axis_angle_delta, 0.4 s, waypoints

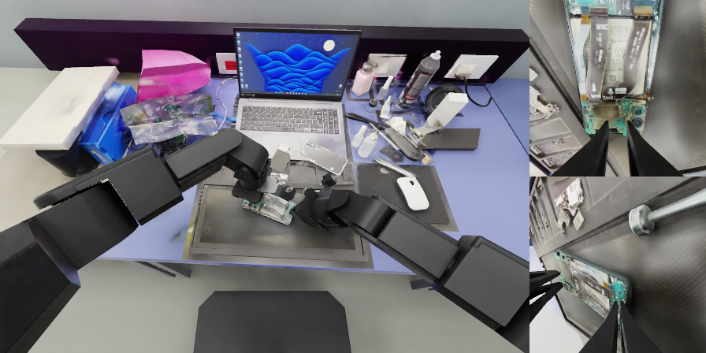R 454 -50 23, 26 60 -76, -30 -70 -65, 2. L 493 58 37, 0 2 -100, -92 38 1, 18. Base. Camera 218 27 616, 50 0 -86, 0 -100 0

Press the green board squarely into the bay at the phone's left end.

right position: 0.0 -0.2 -0.2; rotation: -0.82 0.36 -0.44 0.4
left position: 0.0 -0.2 0.1; rotation: -0.90 -0.22 0.36 0.1; gripper: 0.4
base: 0.0 0.0 0.0
